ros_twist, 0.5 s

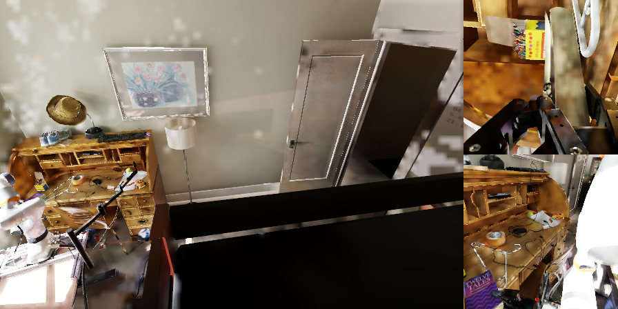R 576 263 22, 100 1 2, 2 -3 -100, 34. Camera -1436 -919 1466, 79 -31 -53, -37 -93 0

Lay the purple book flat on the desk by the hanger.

twist: {linear: {x: -0.003, y: 0.000, z: 0.001}, angular: {x: -0.01, y: 0.00, z: 0.00}}
gripper: {position: 0.052}
